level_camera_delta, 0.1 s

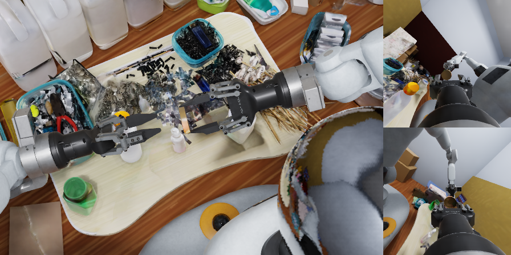R -5 947 413, -96 19 -23, -29 -67 68, 52. L -68 934 398, 96 -7 26, 14 -71 -69, 73. Camera 1230, 0 92 38, 100 0 0

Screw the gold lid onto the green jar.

R499493501500499505460 L500500500500500500499
